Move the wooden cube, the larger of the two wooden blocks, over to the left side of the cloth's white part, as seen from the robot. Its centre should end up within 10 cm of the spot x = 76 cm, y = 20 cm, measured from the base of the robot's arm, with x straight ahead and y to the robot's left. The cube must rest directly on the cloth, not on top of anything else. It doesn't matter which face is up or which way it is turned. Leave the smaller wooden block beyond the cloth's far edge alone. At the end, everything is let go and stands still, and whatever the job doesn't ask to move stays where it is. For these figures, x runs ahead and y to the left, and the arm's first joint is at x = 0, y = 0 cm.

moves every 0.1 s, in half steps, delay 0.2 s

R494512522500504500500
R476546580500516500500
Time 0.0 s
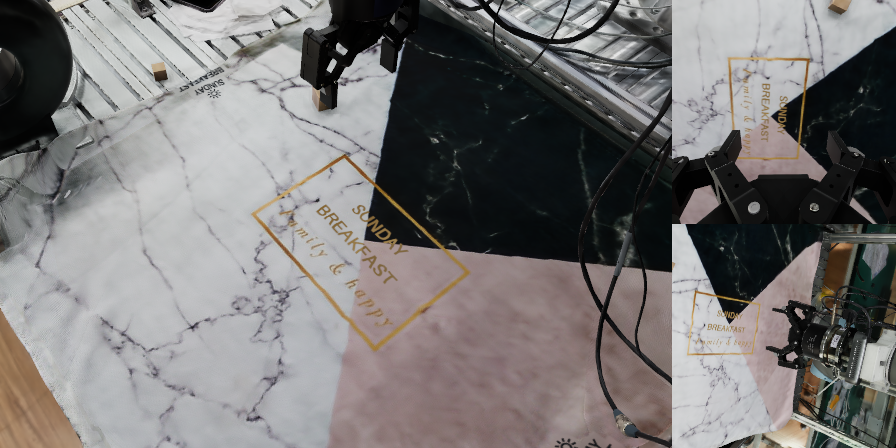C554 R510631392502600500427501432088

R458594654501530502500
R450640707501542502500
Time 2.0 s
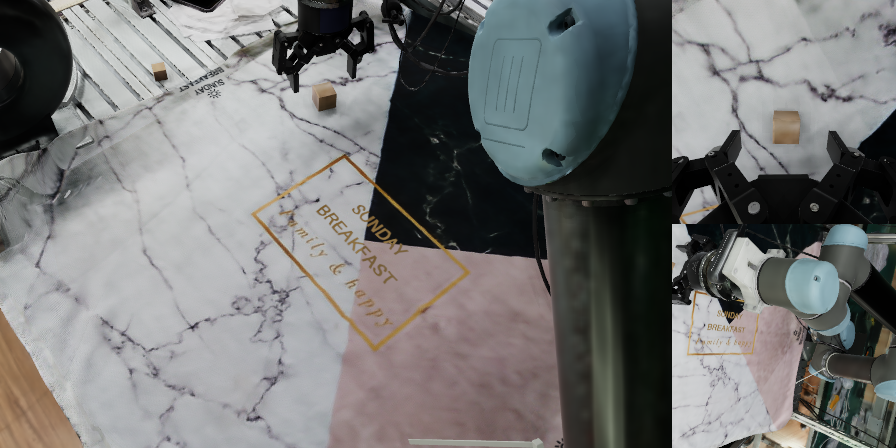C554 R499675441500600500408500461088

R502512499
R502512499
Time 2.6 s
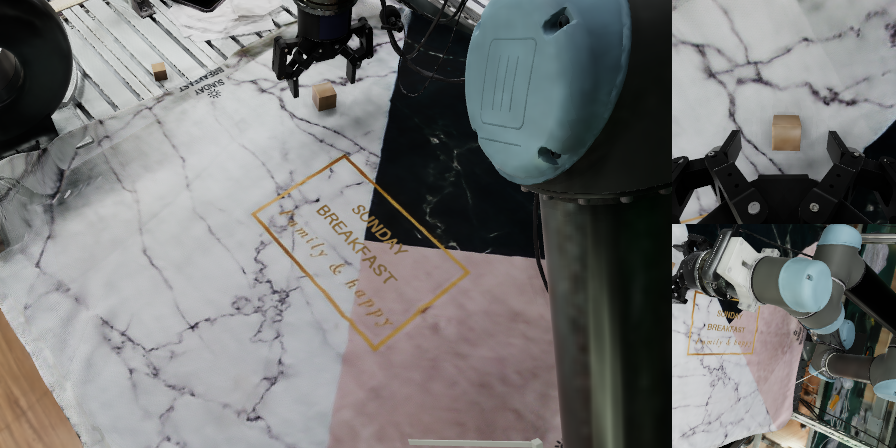C554 R499677441500600500408500461088

R502508499
R502508499
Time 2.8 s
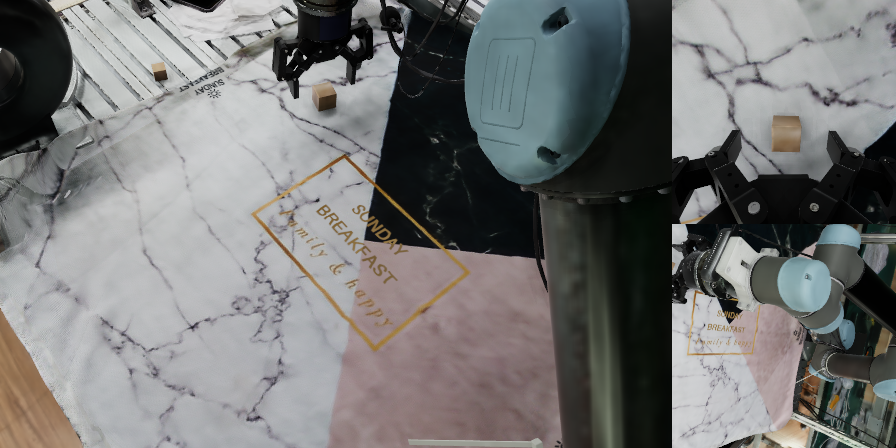C554 R499677441500600500408500461088

R502508499500500500463
R502508499500500500463
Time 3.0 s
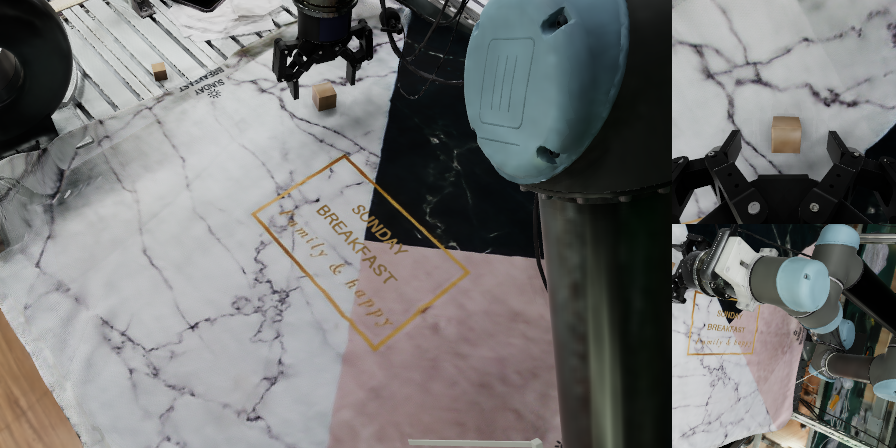C554 R499678441500600500408500461088

R502508499500500500464
R503506501500500500482
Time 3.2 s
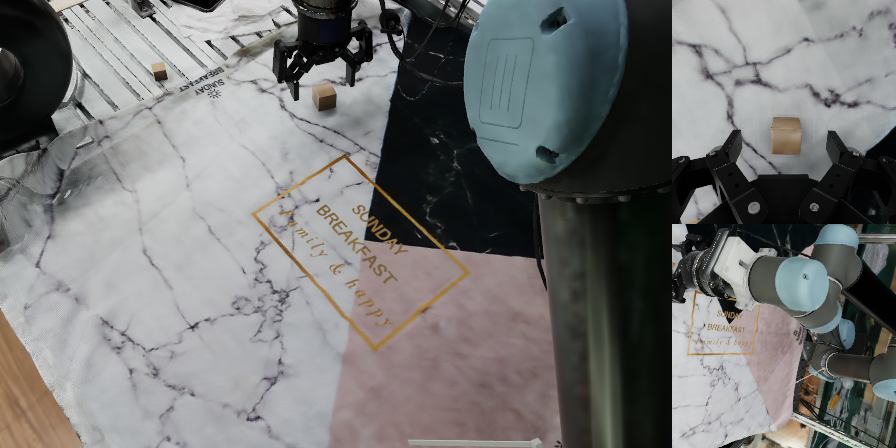C554 R499679441500600500408500461061

R503506501
R502508499
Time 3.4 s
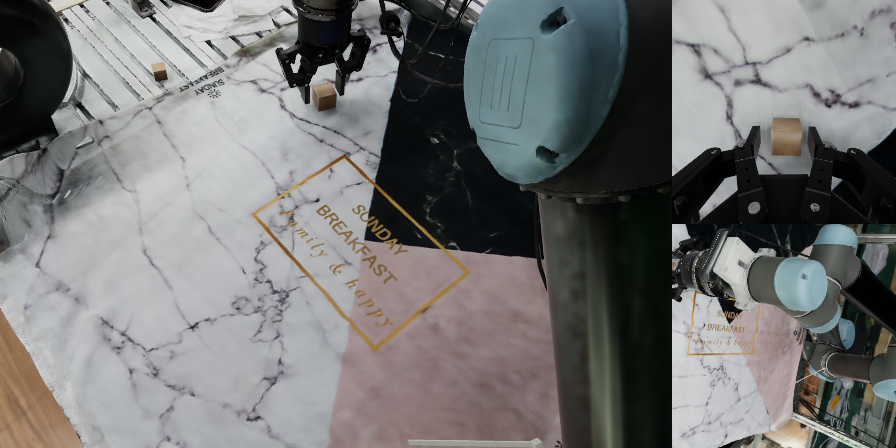C554 R499679441500600500408500461051

R502508499
R502506499
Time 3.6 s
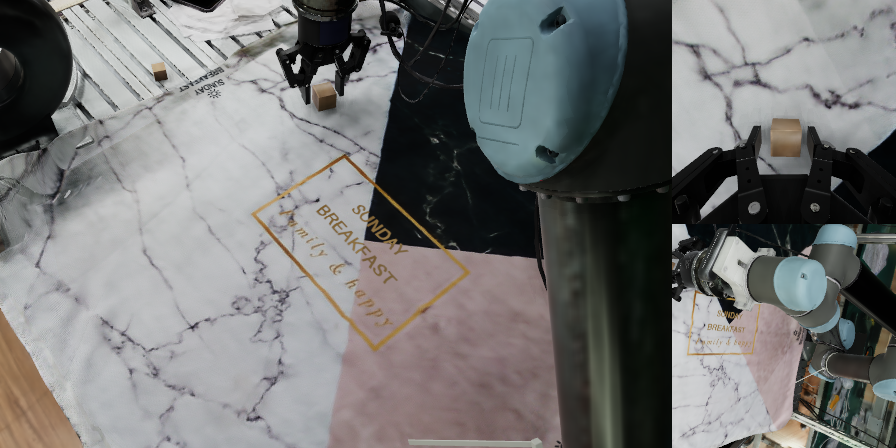C554 R499679442500600500408500461051

R502504499500500500460
R502502499500500500460
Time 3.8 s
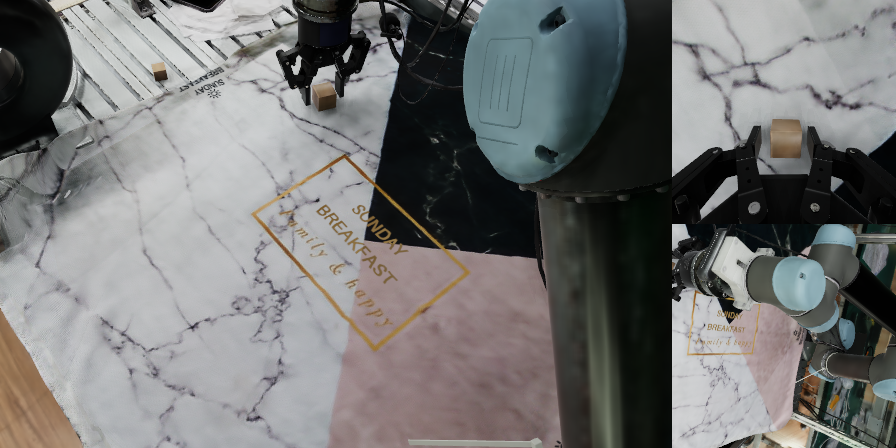C554 R499680442500600500408500461050

R502502499500500500460
R501500502500500500467
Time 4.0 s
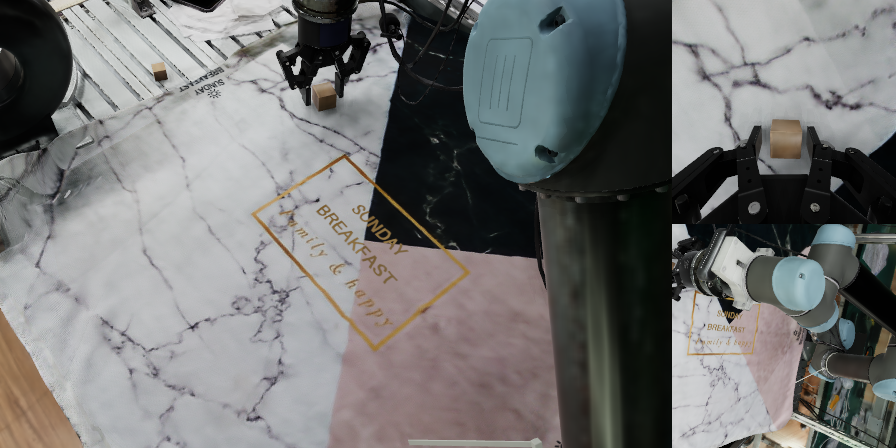C554 R499680441500600500408500461032

R501500502500500500470
R501500502500500500470
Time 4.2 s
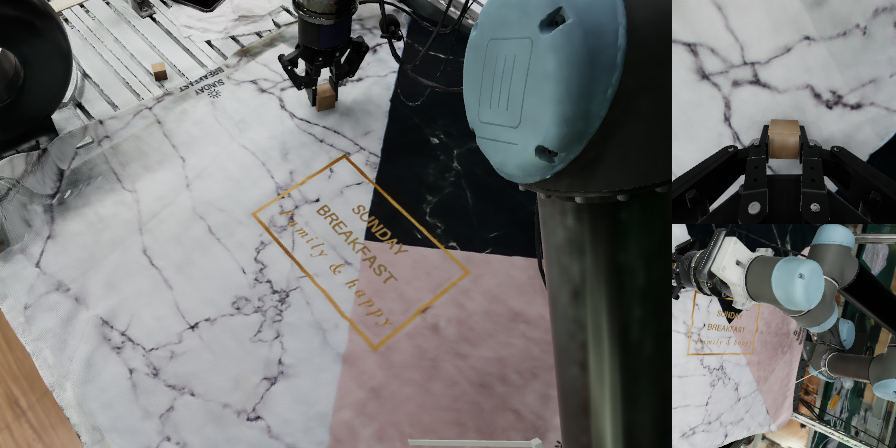C554 R499680441500600500408500461030

R500500500500500500470
hold
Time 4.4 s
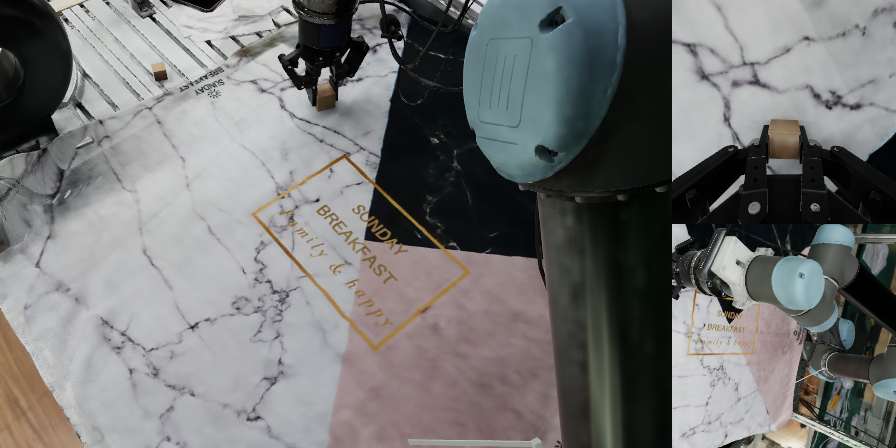C554 R500680441500600500408500461030

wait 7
R500488500
R500476500
R500466500
R498466501
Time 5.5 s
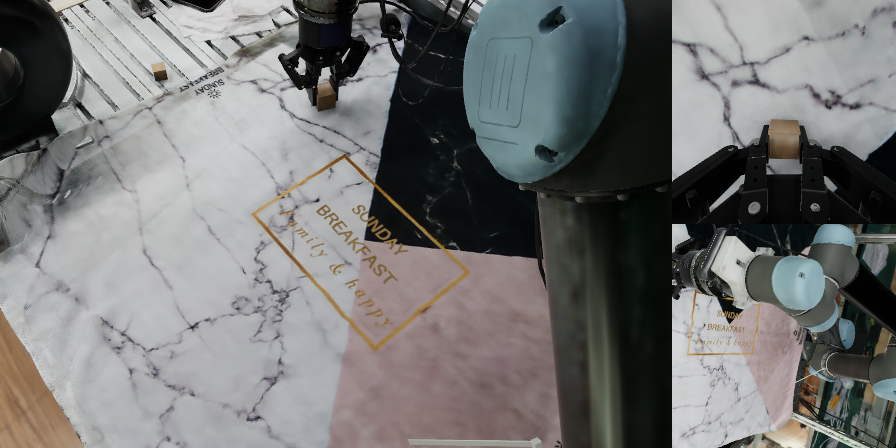C554 R500678441500600500408500461030

R495466498
R491466495
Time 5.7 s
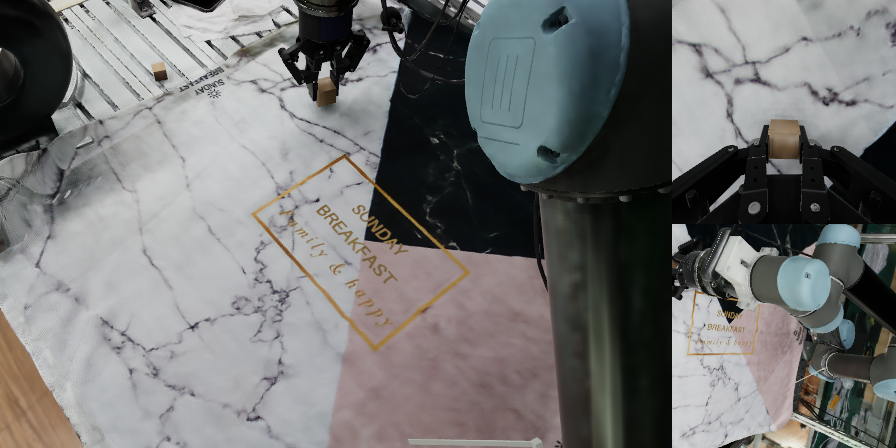C554 R500675441500600500408500461030

R489464494
R489470494
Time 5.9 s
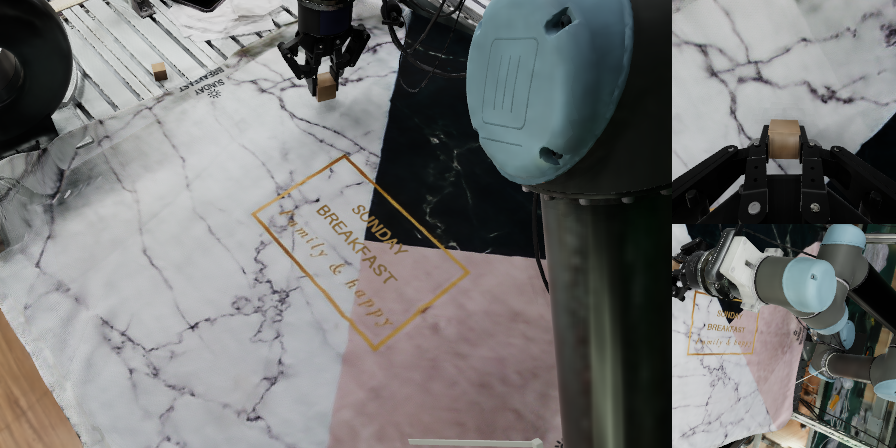C554 R499673441500600500408500461030

R492480497
R497490499
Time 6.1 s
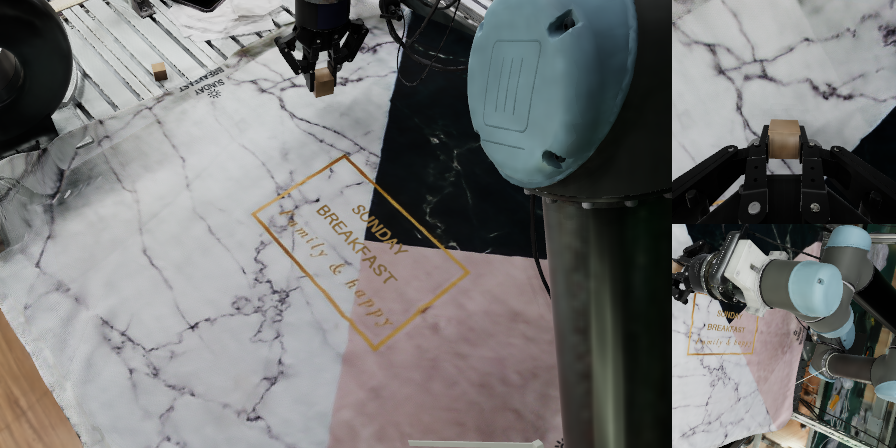C554 R498670440500600500408500461030

R500496500
R500496500
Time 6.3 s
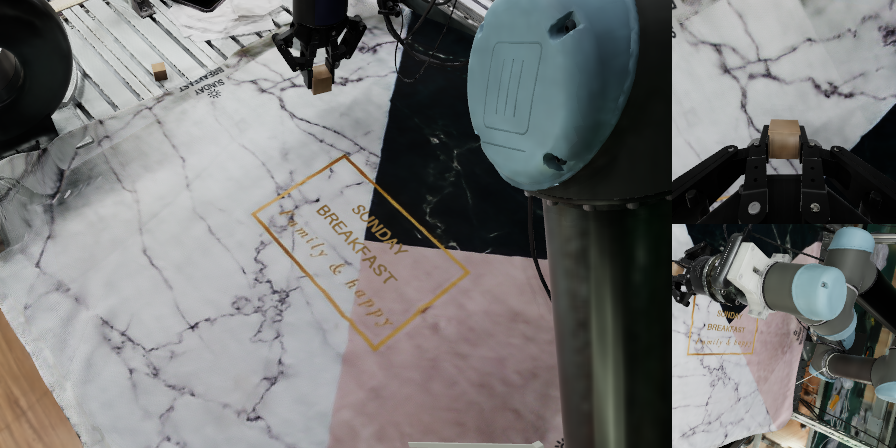C554 R498670440500600500408500461030

hold
hold
hold
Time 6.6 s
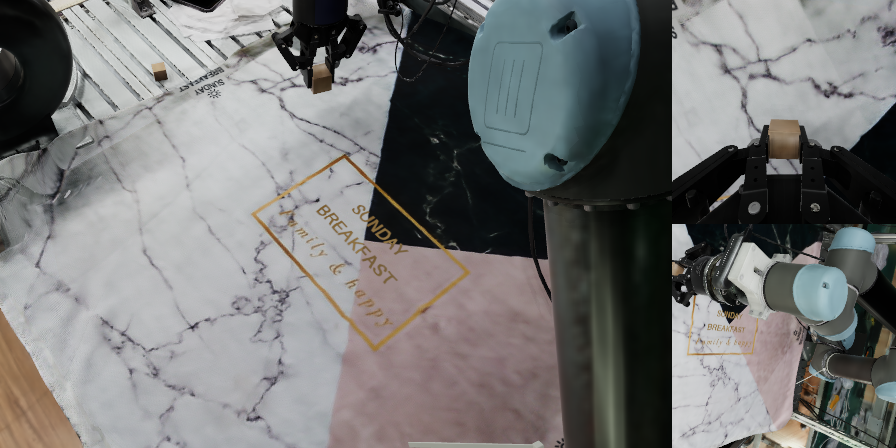C554 R498670440500600500408500461030

R461500483500494500490
R364502438500476500490
R251506370500456500490
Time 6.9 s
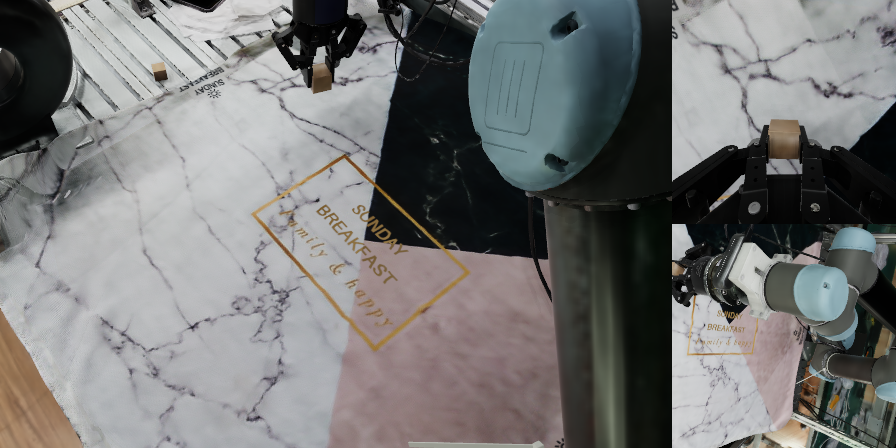C554 R493669438500600500409500458030

R307508393500464500490
R296510359500462500490
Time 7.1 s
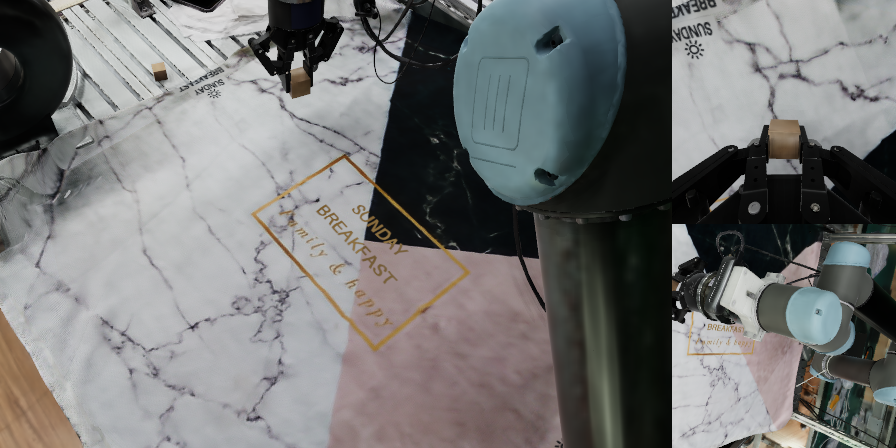C554 R477669430500600500414500449030

R304510341498460501490
R328510359499466498490
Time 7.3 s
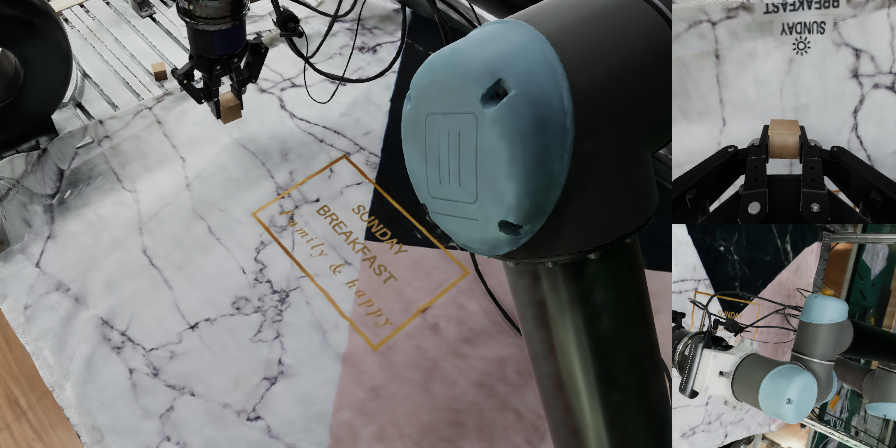C554 R462670421500600500419500441030

R410510413499480498490
R470506469500494500490
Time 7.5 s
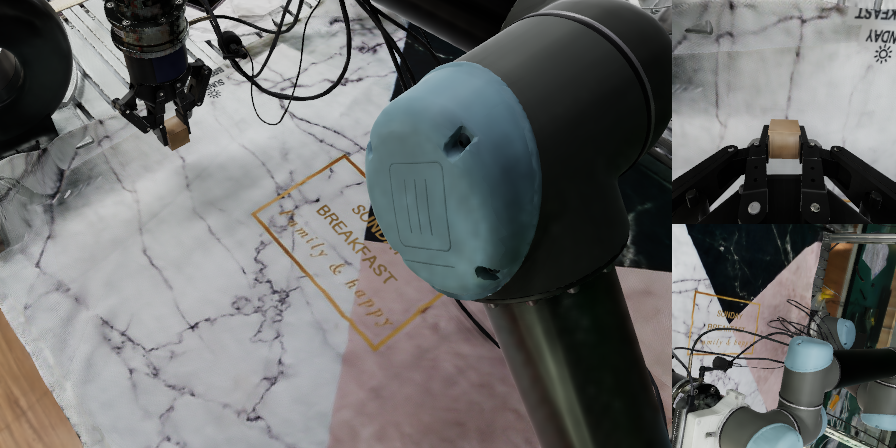C554 R440670403500600500429500429030

R475504475
hold
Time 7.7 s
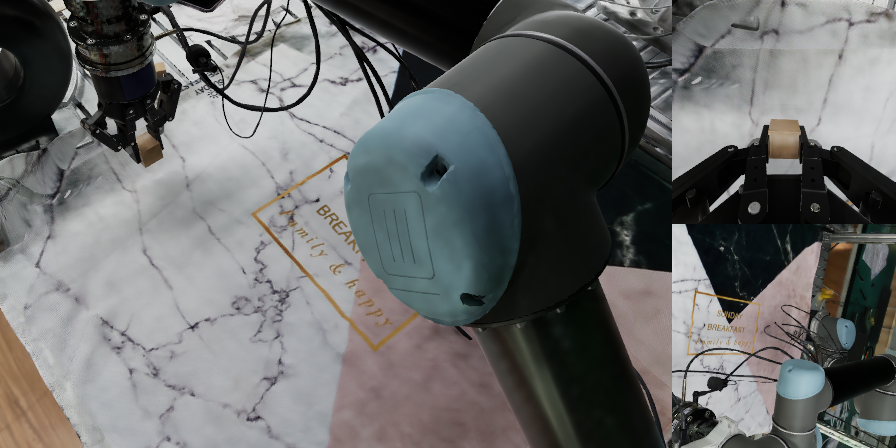C554 R437671399500600500431500428030

hold
hold
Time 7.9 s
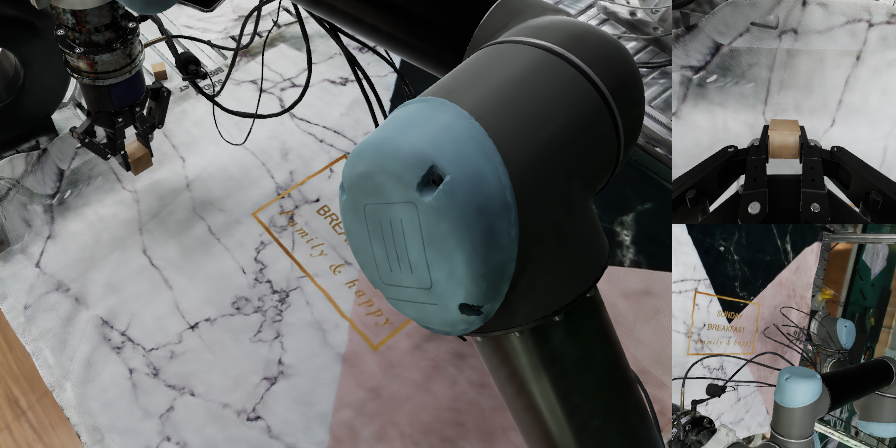C554 R437671399500600500431500428030

R497508499
R497516497
R495520498
R496520495
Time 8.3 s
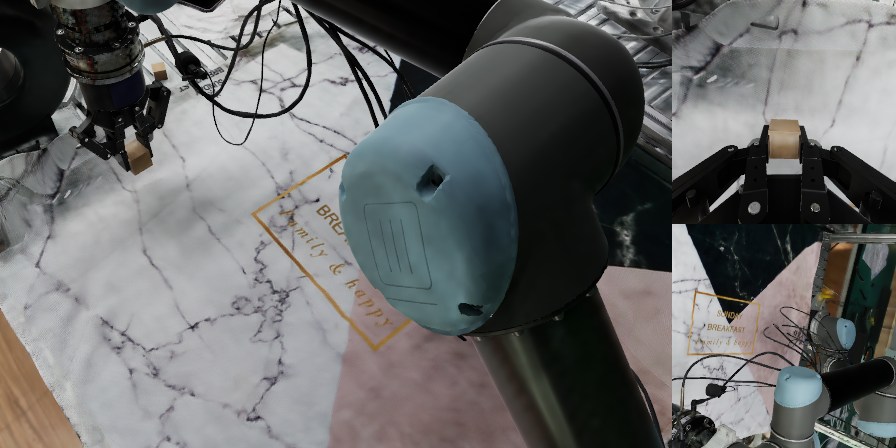C554 R436672399499600500431500428030

R494518496
R496516495
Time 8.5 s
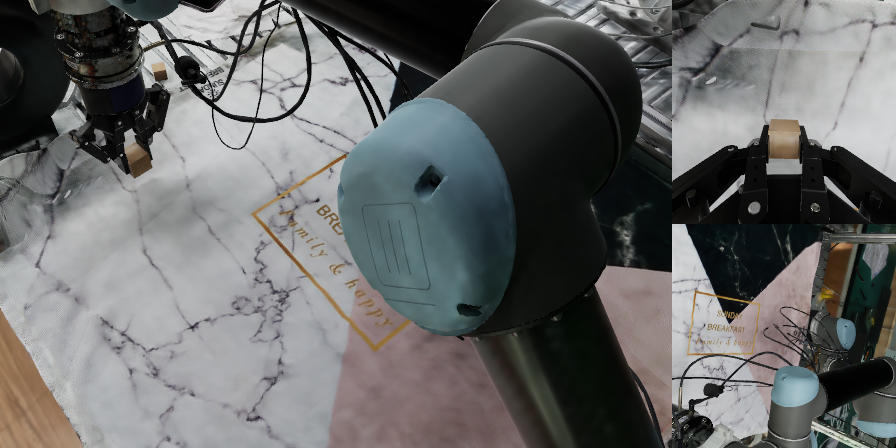C554 R436673399499600500431500428030

R496516495
R499512496
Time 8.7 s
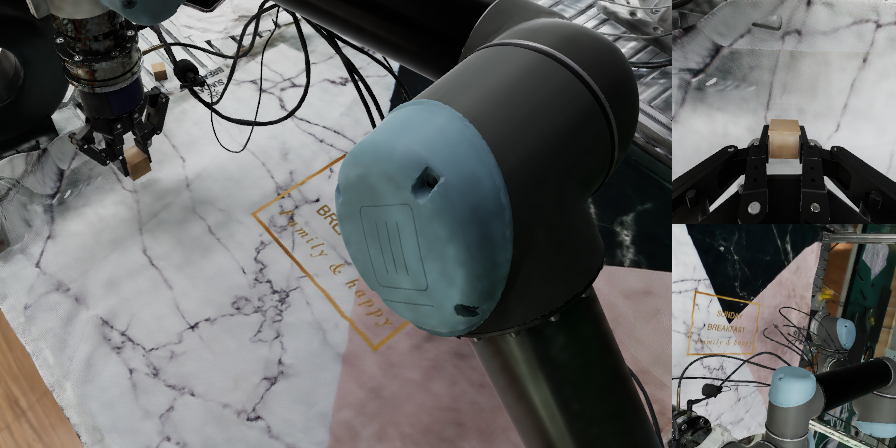C554 R435674399499600500431500428030

R499512496
R499512498
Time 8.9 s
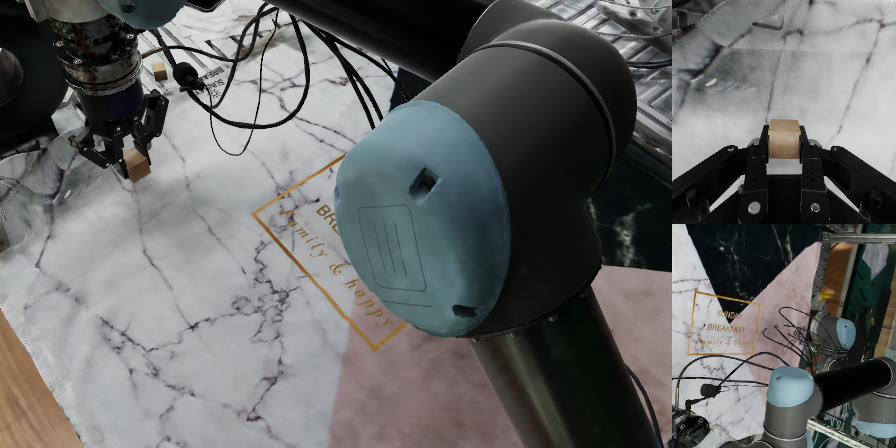C554 R435675399499600500431500428030

R499514498
R499512498
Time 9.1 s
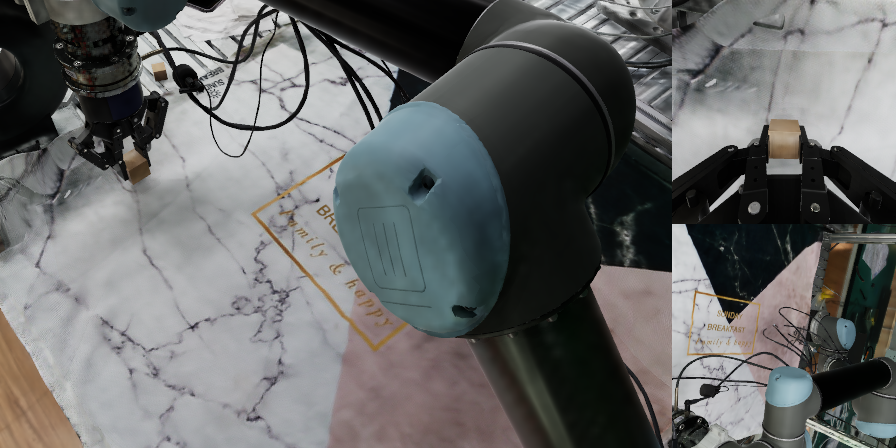C554 R435676399499600500431500428030

R501512497
R501512497
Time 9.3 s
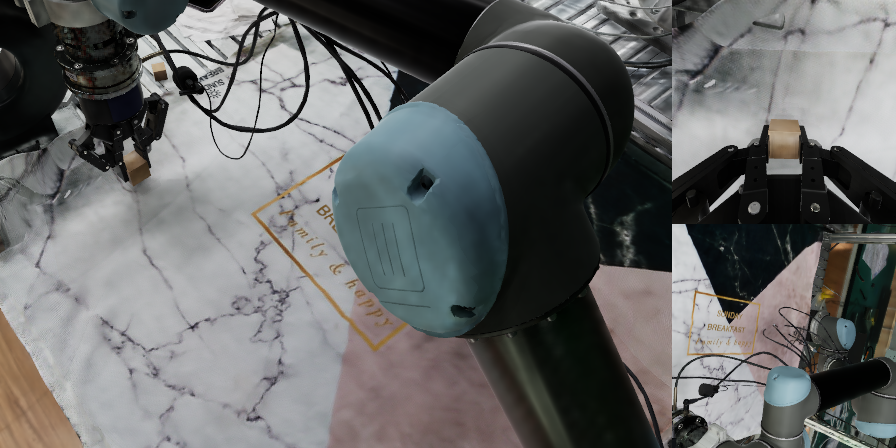C554 R435676399499600500431500428030

R500512500
R500508500
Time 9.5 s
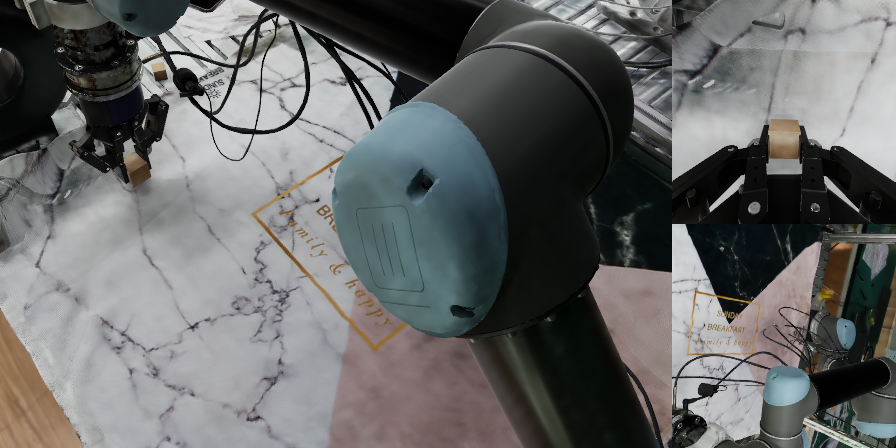C554 R435677398499600500431500428030

R500508500
R500508500
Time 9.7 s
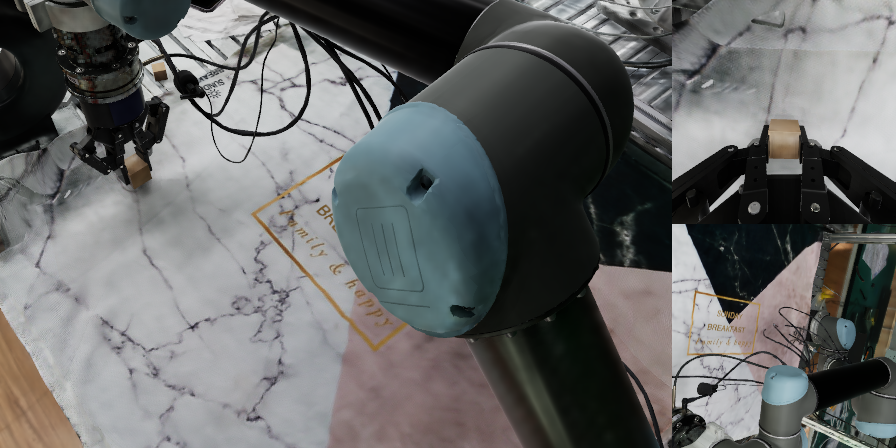C554 R435678398500600500431500428030

R500508500
R499510498
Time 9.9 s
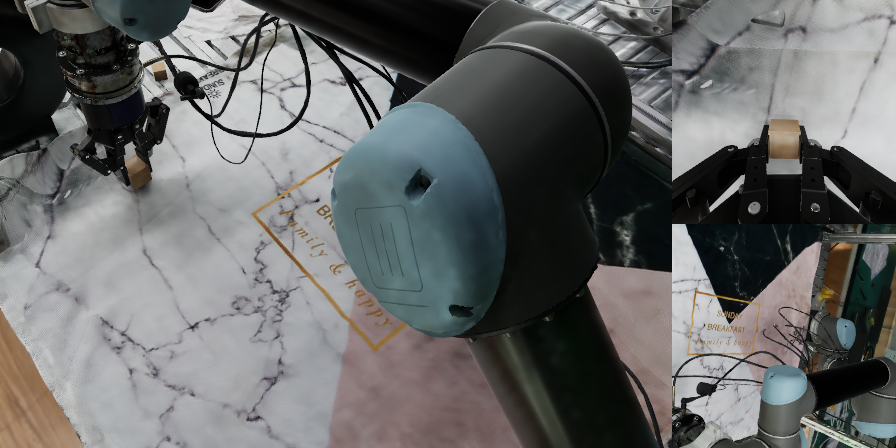C554 R435678398499600500431500428030

R499510498
R502512499
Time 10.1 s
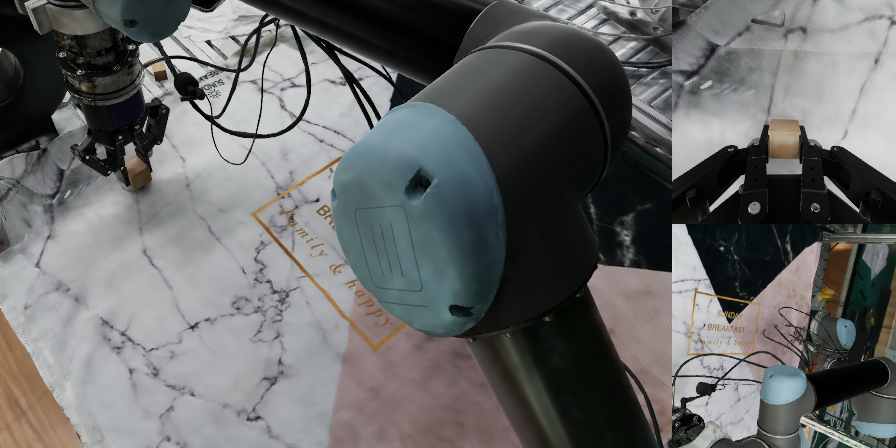C554 R435678399499600500431500428030

R502510499
R502508499
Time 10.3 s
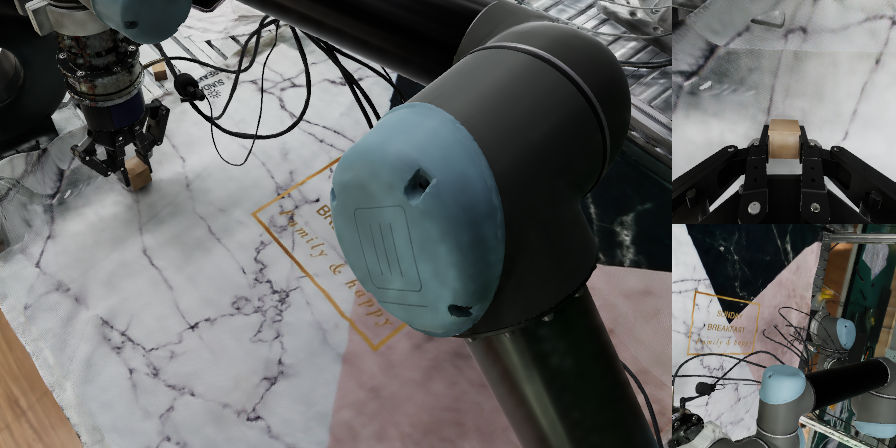C554 R435679398499600500431500428030

R500506500
R500506500
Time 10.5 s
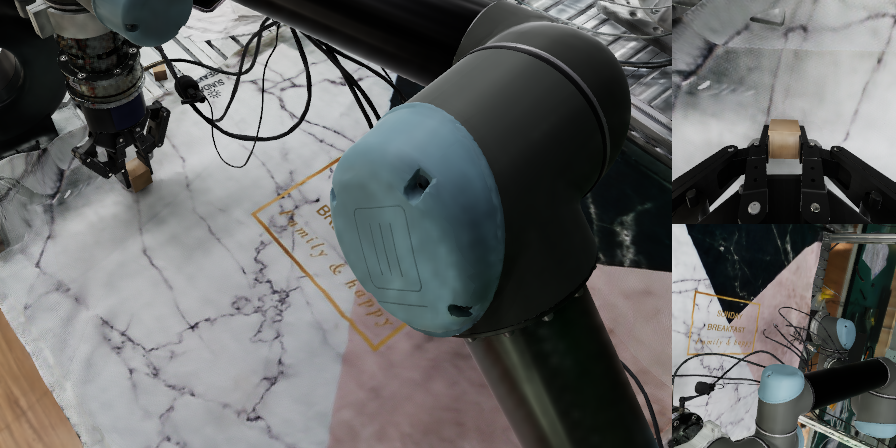C554 R435679398499600500431500428030

hold
hold
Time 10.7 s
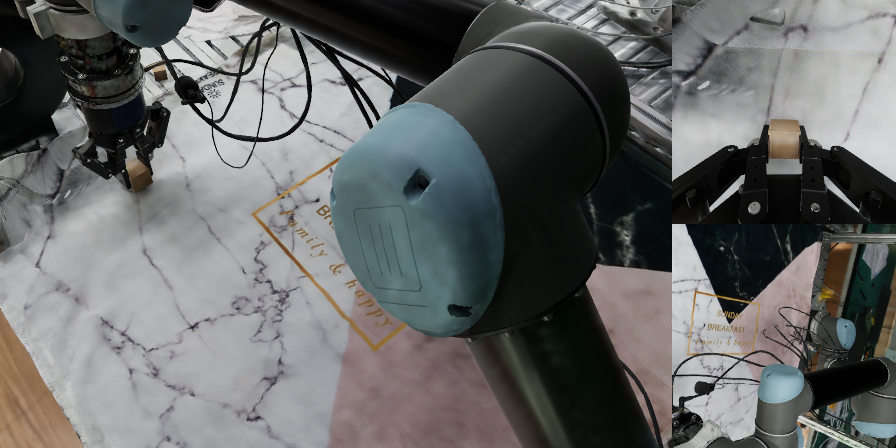C554 R435680398500600500431500428030

R500500500499500498540
R500500500499500498540
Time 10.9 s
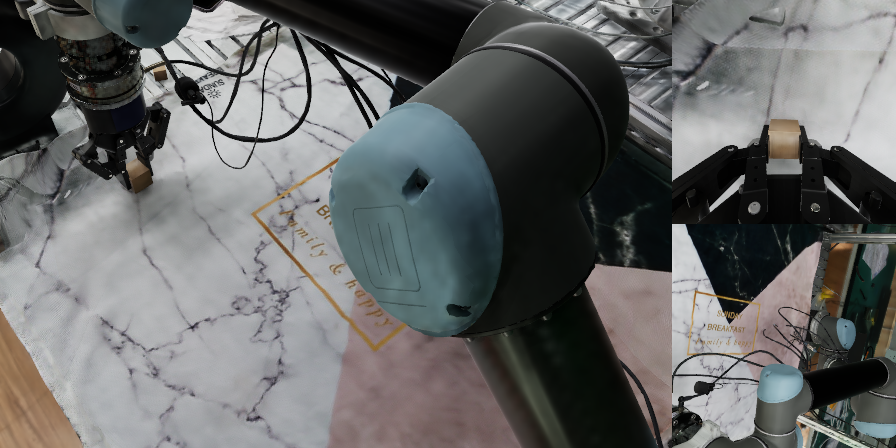C554 R435680398500600500431500428030

R500498500500500500540
R499496498501500502540
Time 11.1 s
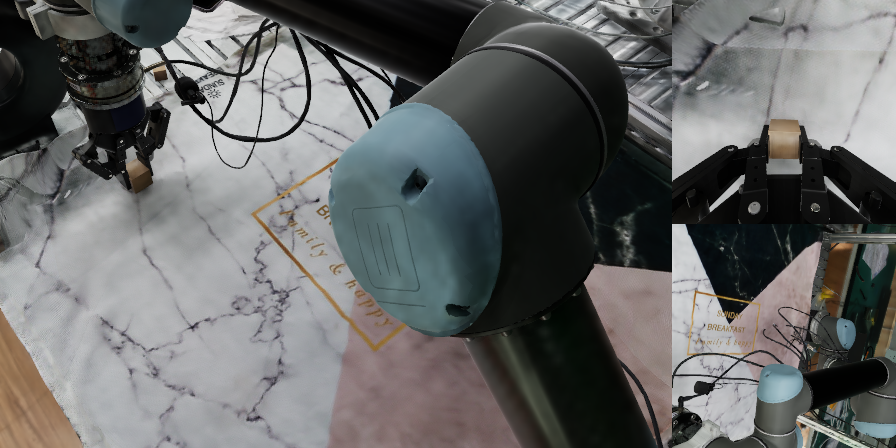C554 R435680399500600500431500428046

R499492498500500500535
R500486500500500500522
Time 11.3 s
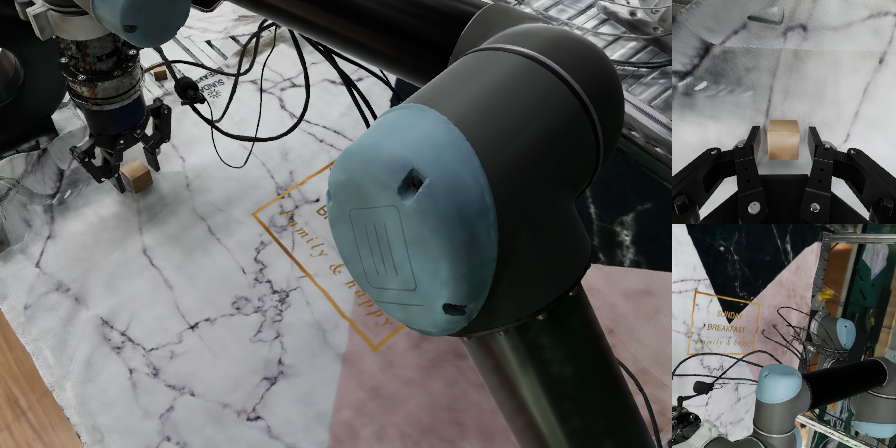C554 R435680398500600500431500428073

R498476501500500500509
R500470500
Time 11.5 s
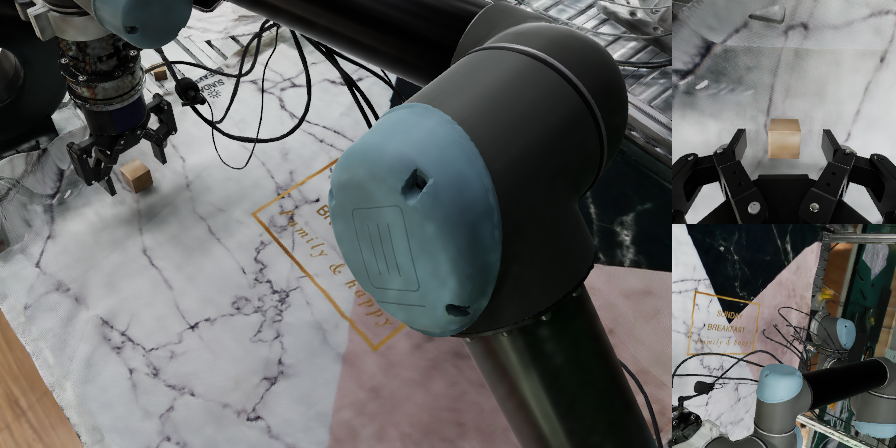C554 R435679398500600500431500428087

R498462501
R498462501
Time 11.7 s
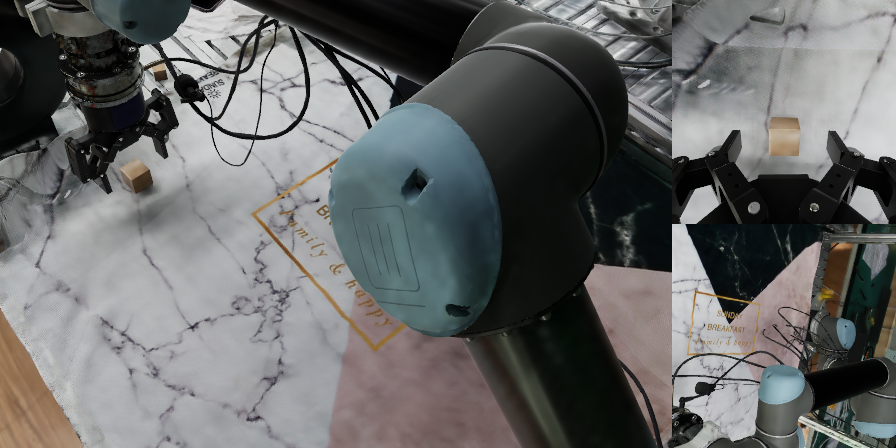C554 R435678398500600500431500428088

R498462501
R500462500
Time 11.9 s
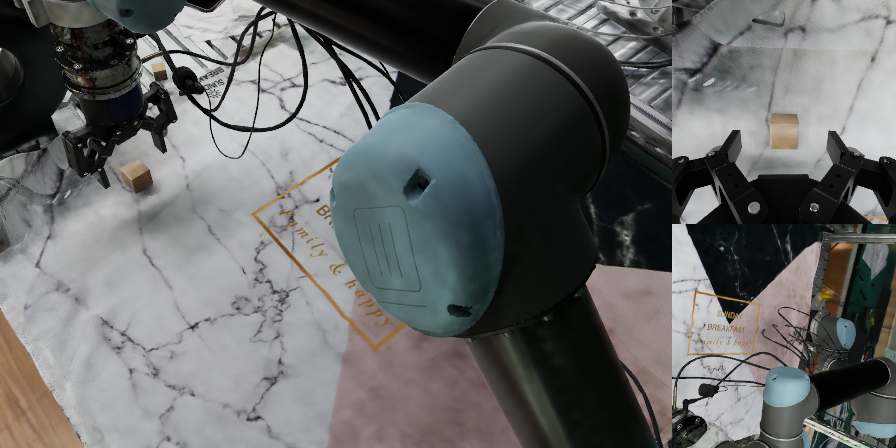C554 R435675398500600500431500428088

R500460500
R498460501
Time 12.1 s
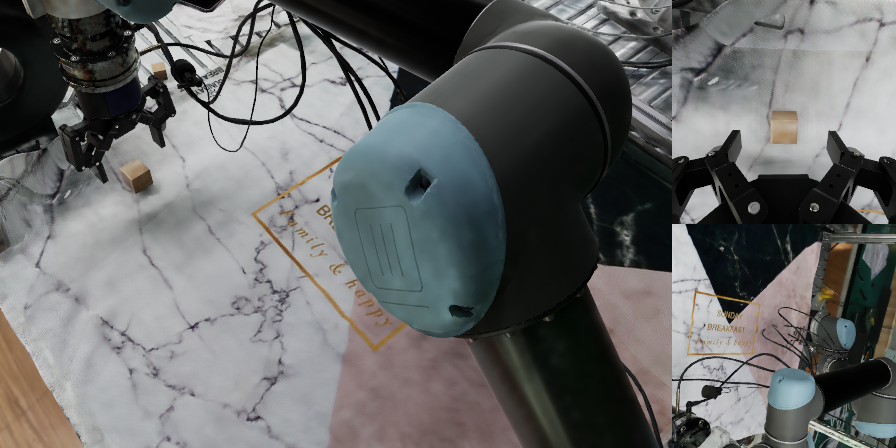C554 R435672398500600500431500428088

R498460501
R498460501
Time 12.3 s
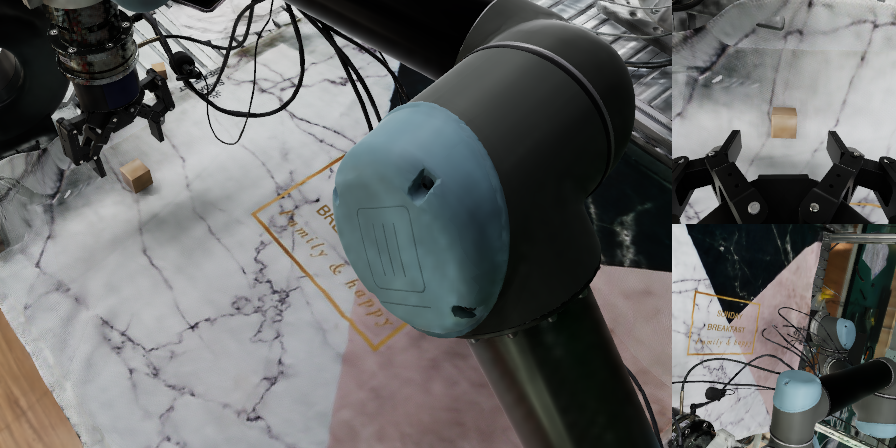C554 R435668398500600500431500428088

R500462500
R498462501
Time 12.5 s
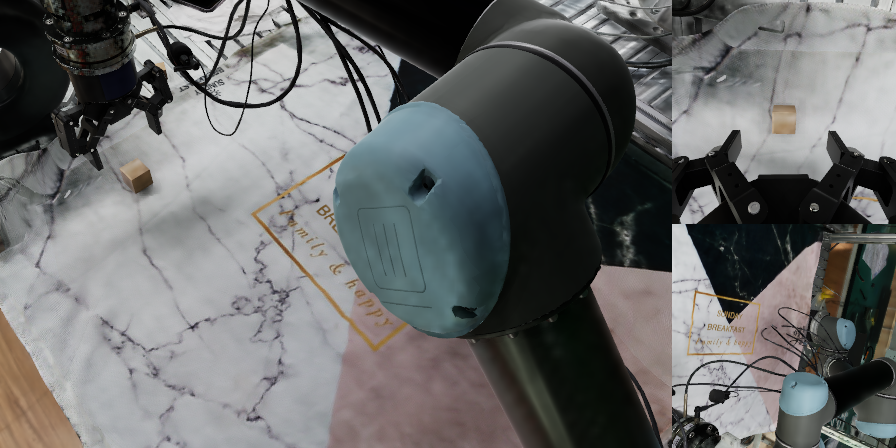C554 R435665398500600500431500428088

R500474500
R500484500
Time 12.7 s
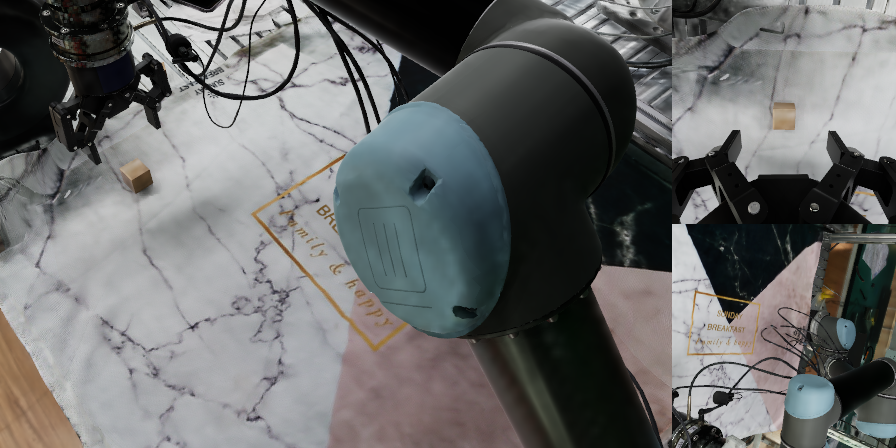C554 R435663398500600500431500428088

R499494498
R499494498
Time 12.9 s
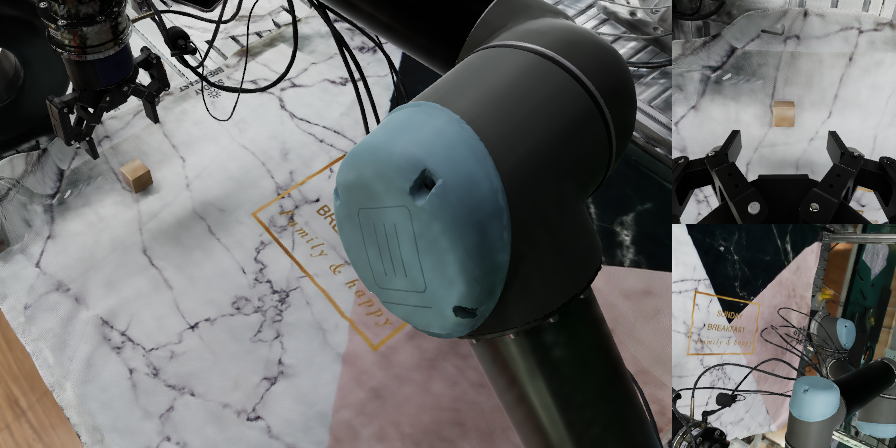C554 R435662398500600500431500428088

R500494500
R500494500
R500496500
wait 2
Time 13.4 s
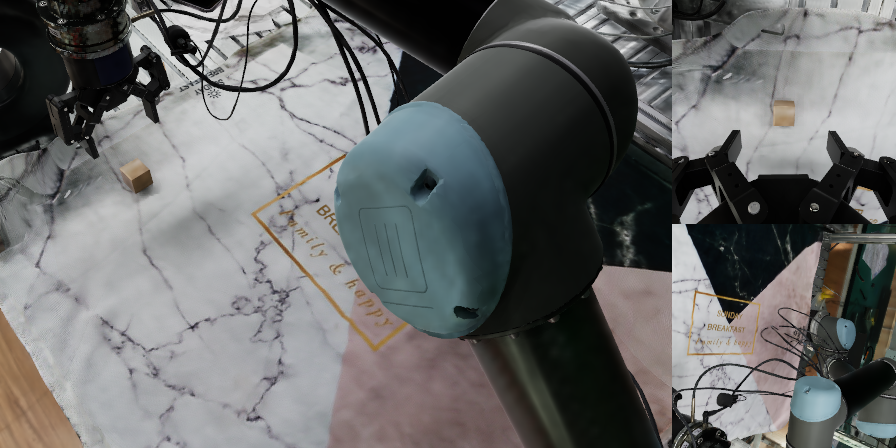C554 R435661398500600500431500428088

hold
hold
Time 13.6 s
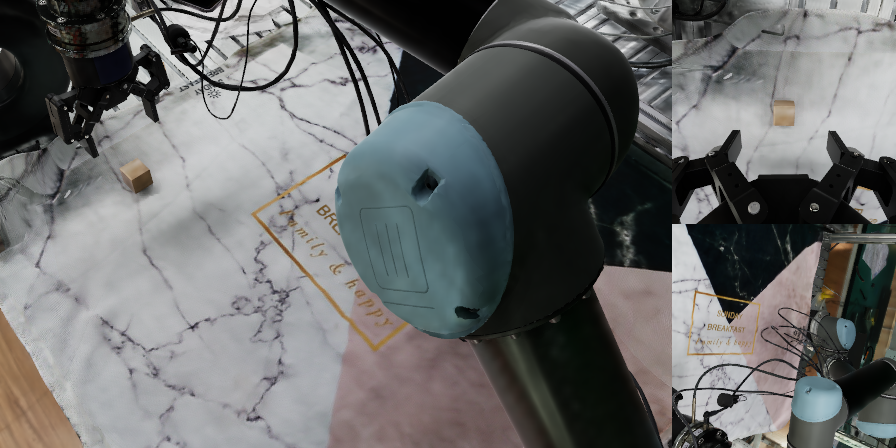C554 R435661398500600500431500428088

hold
hold
